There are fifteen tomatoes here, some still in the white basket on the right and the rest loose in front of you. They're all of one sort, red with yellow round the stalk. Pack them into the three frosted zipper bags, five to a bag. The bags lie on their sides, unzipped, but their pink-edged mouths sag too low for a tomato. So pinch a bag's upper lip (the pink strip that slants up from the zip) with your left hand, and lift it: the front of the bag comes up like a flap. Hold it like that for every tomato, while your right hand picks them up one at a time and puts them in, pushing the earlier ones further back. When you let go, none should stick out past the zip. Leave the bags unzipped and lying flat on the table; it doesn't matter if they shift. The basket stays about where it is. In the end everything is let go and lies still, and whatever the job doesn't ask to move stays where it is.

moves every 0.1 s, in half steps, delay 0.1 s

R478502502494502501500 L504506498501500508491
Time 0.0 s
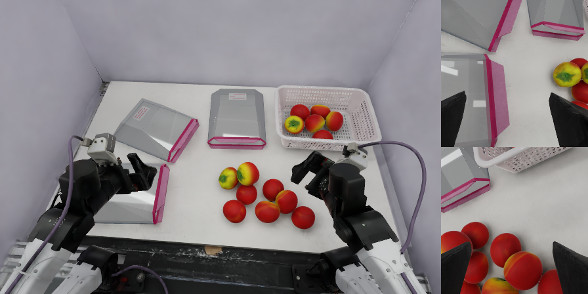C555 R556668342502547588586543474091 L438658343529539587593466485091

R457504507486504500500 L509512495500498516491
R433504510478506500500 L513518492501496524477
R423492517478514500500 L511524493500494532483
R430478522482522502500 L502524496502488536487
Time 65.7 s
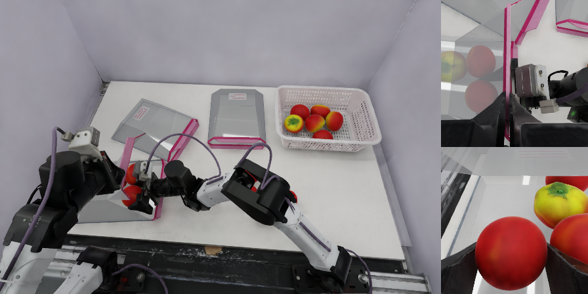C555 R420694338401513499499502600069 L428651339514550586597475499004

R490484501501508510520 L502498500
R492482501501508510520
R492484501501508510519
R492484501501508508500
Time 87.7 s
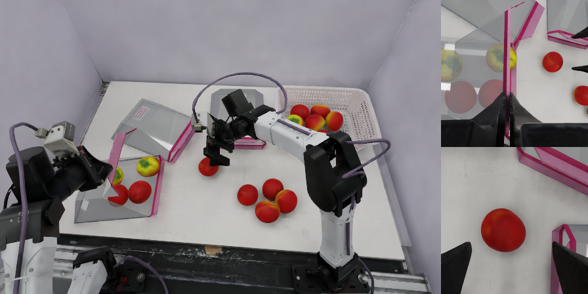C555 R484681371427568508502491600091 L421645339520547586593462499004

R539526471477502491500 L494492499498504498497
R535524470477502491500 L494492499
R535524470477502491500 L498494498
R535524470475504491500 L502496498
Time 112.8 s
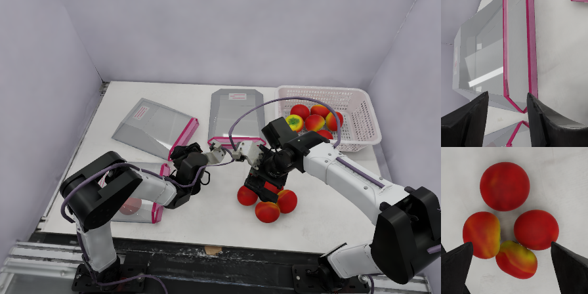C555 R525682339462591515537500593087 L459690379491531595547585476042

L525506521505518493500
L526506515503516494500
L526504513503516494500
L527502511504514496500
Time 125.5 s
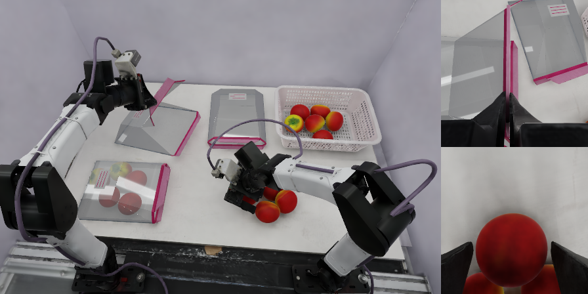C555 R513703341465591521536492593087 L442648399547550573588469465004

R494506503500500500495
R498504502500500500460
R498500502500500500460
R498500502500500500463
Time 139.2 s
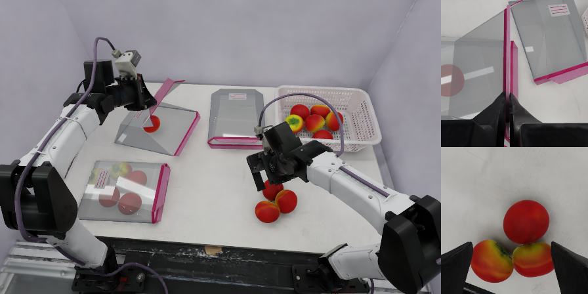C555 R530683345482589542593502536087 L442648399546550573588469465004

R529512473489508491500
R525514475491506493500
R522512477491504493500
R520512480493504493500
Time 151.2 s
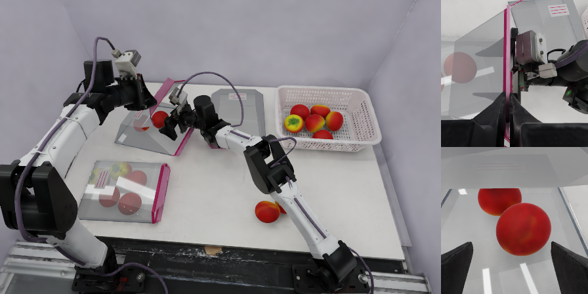C555 R440690413408515537538501593087 L442648399547550573588469465004

R504494504
R504494504
R502494502
R500494500
R500494500
R521484492497500494500
R540474483494500487500
R561460473492500479500
R576434475493500475500
R586426478495500472500
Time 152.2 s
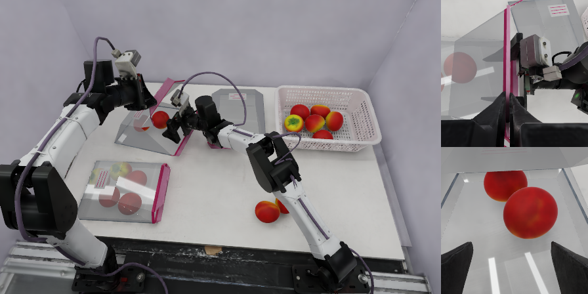C555 R444691409409522536538504592087 L442648399547550573588469465004

R567452486497500476500
R568482474493498473500
R570508462488496469500
R583520448482494464500
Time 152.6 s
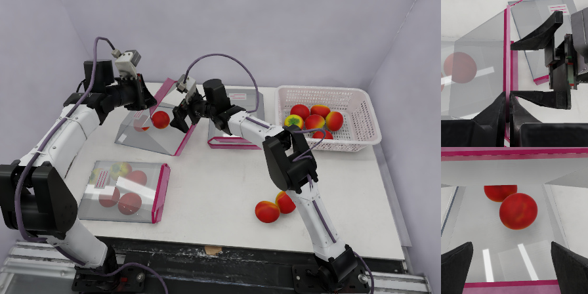C555 R455676407412530538540500592087 L442648399547550573588469465004

R572508462486494469500
R572492460493492475500
R573494447493490477500
R581506430491486473500
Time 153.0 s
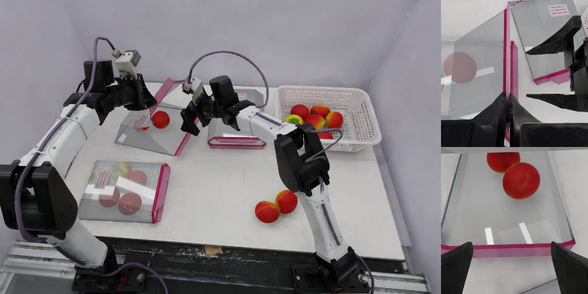C555 R465676402417543535539500592087 L442648399547550573588469465004

R564508442492486479500
R560508441496484482500
R559516433496480484500
R565526416492478483500
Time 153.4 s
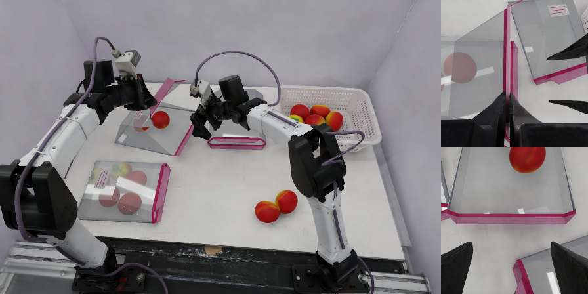C555 R474675394420551532536498593087 L442648399547550573588469465004

R549516432494480487500
R549508434497478488500
R550510430497478490500
R561518417494476487500
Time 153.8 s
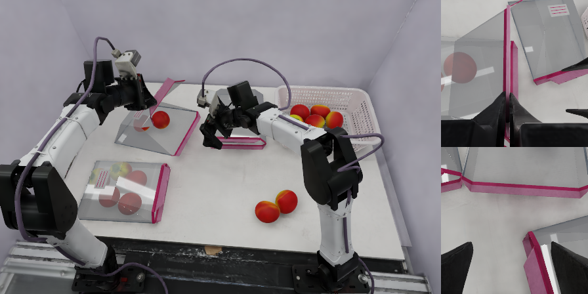C555 R483676385422557527531497595087 L442648399547550573588469465004

R550516430493480489500
R548512430495478491500
R550516426493476491500
R563524412490476487500
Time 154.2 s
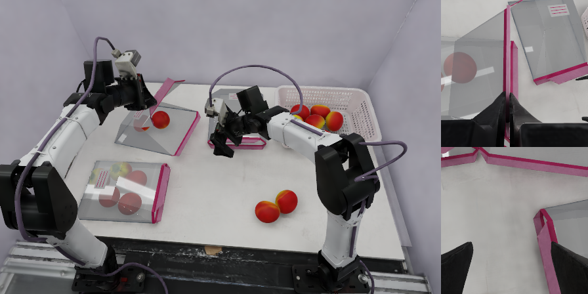C555 R491677377424562522525495597087 L442648399547550573588469465004

R550518428491478489500
R550516426491478491500
R550518422491476491500
R562526406488476487500
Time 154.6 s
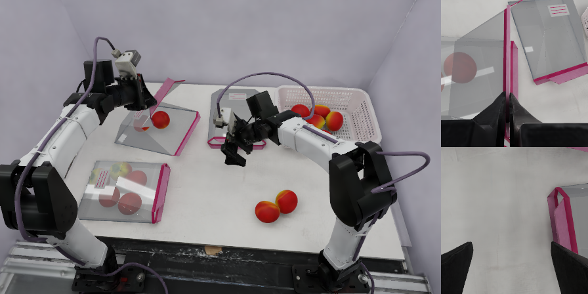C555 R499678368427566518518494598087 L442648399547550573588469465004

R550520422489478489500
R547516420489478491500
R551518420489478491500
R562526406485476488500
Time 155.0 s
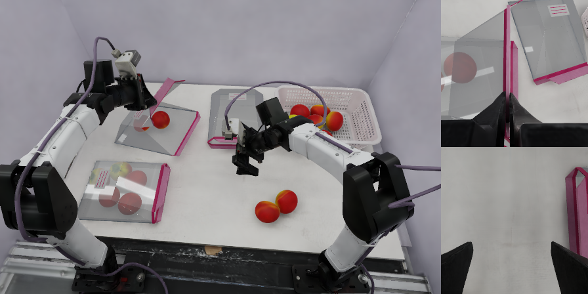C555 R507679360430570513511492599087 L442648399547550573588469465004

R549522418485480490500
R547518418487478491500
R553522414485478490500
R563526402485478488500
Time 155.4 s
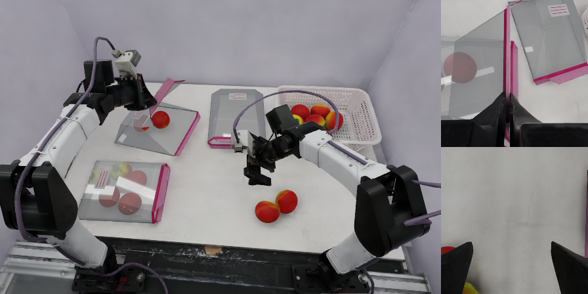C555 R515680351434574509504492600087 L442648399547550573588469465004

R551520418485480490500
R549520418485480490500
R548522422485480490500
R551526420483482488500
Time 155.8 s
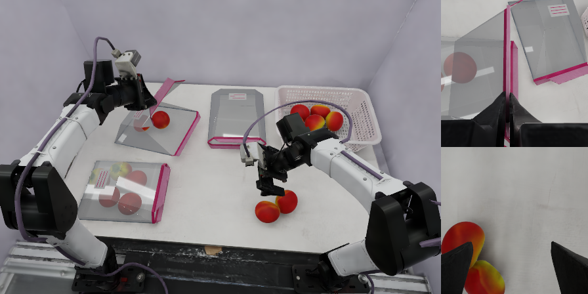C555 R521680343436577505498492600087 L442648399547550573588469465004

R550524424483484488500
R539520433485486490500
R533520440483488490500
R530518444483488492500
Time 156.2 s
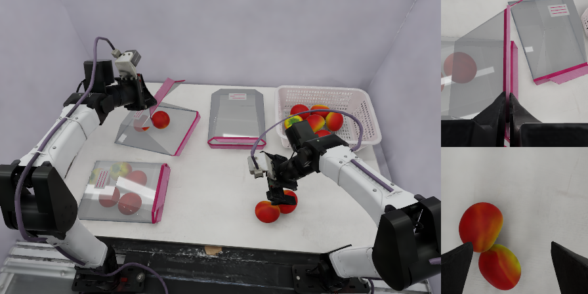C555 R528682336439580501493493599087 L442648399547550573588469465004

R527516451483490492500
R525518453483492494500
R521516453483492494500
R521516455483492494500
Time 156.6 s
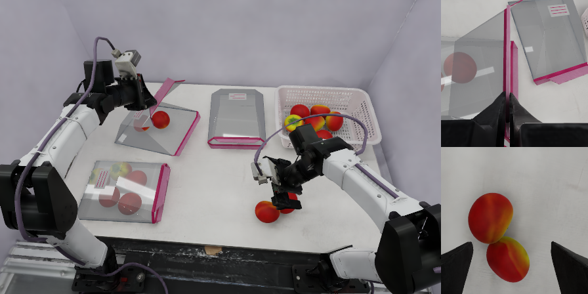C555 R531682332442581499489493599087 L442648399547550573588469465004

R519514456483492494500
R517516458481494496500
R512514462481494496500
R510514467482496498500
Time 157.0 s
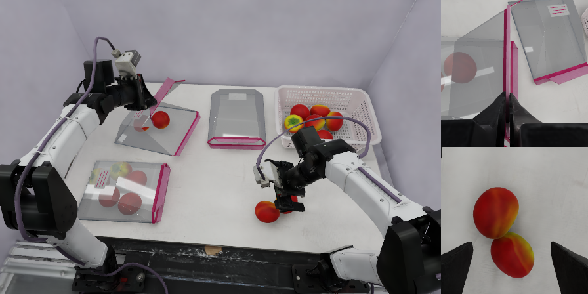C555 R532683330443582499488493599087 L442648399547550573588469465004

R507512469482496498500
R507512469484496498500
R507512469482496498500
R505512471484496498500
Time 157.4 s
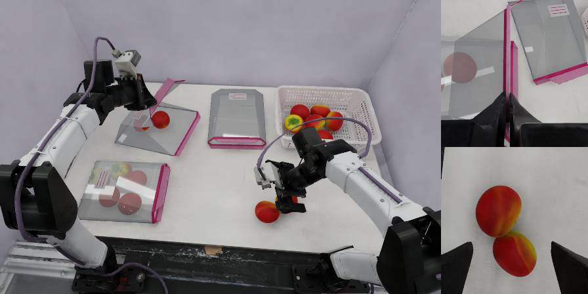C555 R533683329444582498487494599087 L442648399547550573588469465004

R503510477486498500500
R500508486490498501500
R497504492494500501500
R496502496
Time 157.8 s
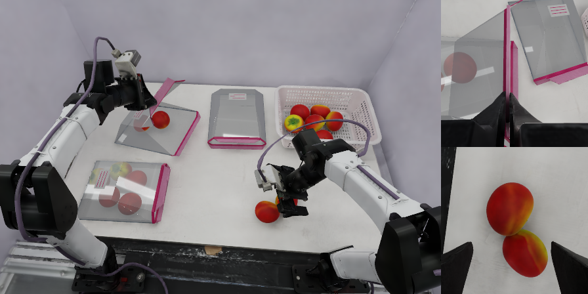C555 R534684327445583492486500599087 L442648399547550573588469465004

R494498499
R494498499
R494498501
R496498500
hold
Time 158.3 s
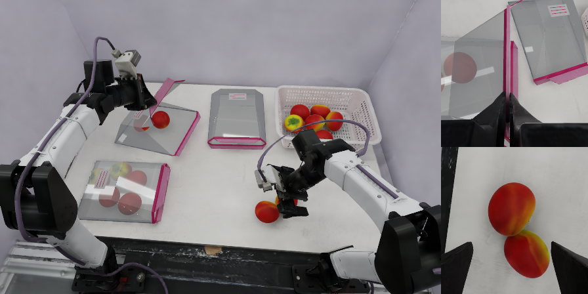C555 R534684326445583491485501599087 L442648399547550573588469465004

hold
hold
R494510501
R490522499
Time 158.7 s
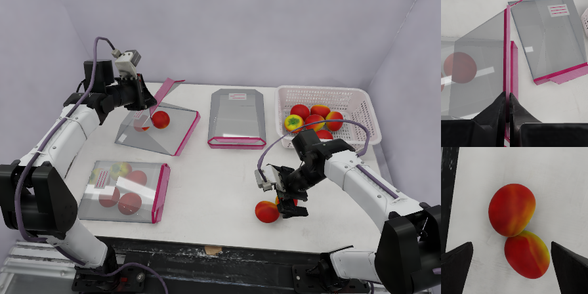C555 R534684326444583491486501599087 L442648399547550573588469465004

R480542498
R470554501
R462562506506498501500
R461564512508500503500
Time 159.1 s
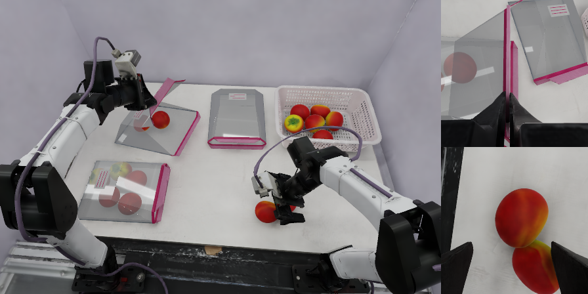C555 R532691323445583488486505599087 L442648399547550573588469465004

R466552520510502503500
R470542523512502503500
R473528527512502503500
R477522525512502503500
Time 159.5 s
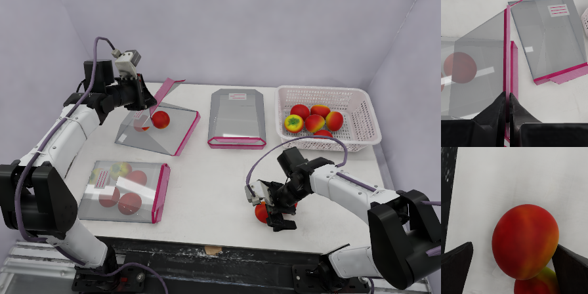C555 R529699321445583487486506599087 L442648399547550573588469465004

R482518522510502501500
R488514519510500501500
R490508517508500499495
R494506515508500499495
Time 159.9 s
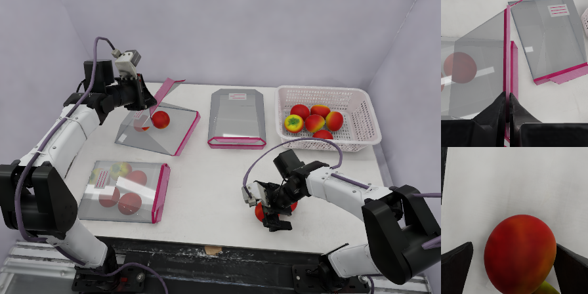C555 R526702323444582489486504599087 L442648399547550573588469465004

R495502513508498499460
R497502512506498499460
R497502510506498499462
R497500510506498499472
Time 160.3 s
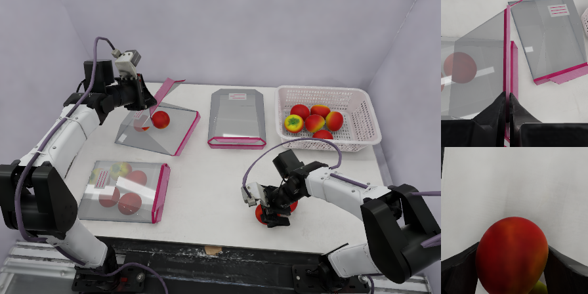C555 R526703323444582490487503599064 L442648399547550573588469465004

R497476510506498499472
R499452508506498499473
R496408515506502501490
R491366523507508507490
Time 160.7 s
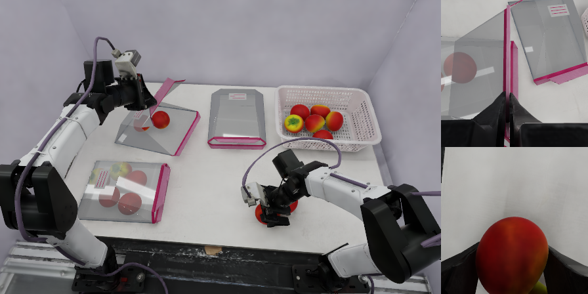C555 R526701323444582489486504599064 L442648399547550573588469465004

R487362528507512511490
R488382519502516514490
R496430500495514509490
R501460494493510505490
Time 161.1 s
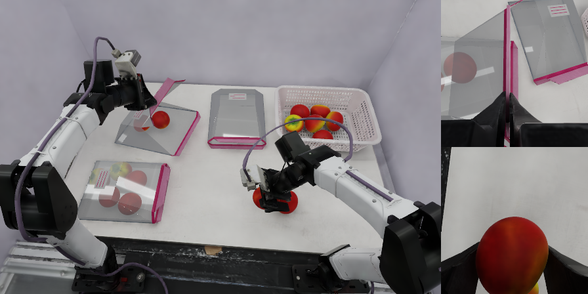C555 R523684328440580497489496599064 L442648399547550573588469465004

R502472496494506505490
R500472502499504506490
R499472506501504506490
R497472508503504506490
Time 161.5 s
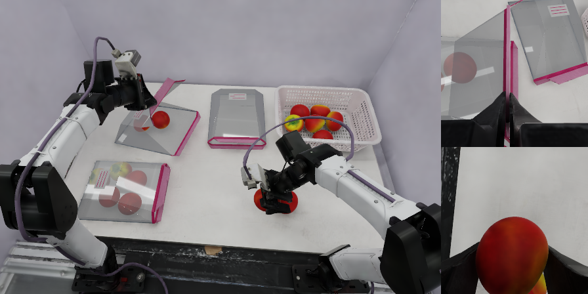C555 R523684326440580494491501600064 L442648399547550573588469465004

R495474509505504506490
R496482504
R500492500
hold
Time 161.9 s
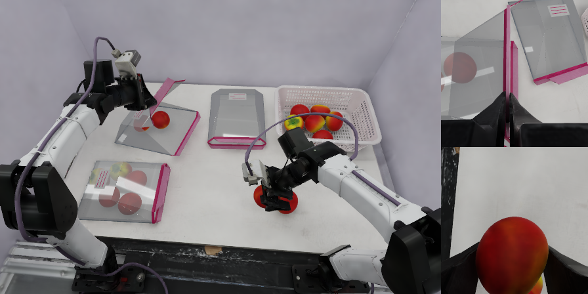C555 R523680327438578497493499600064 L442648399547550573588469465004

hold
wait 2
R484502518500502504490
R470502534501506506490
R448504556501510512490
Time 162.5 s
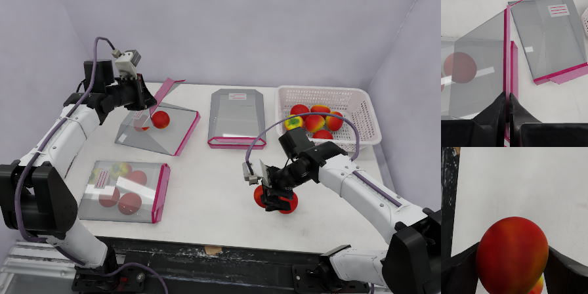C555 R523680328437578497495499600064 L442648399547550573588469465004

R432504574504514514490
R424502579506514517490
R417498582508514519490
R417496586508514519490
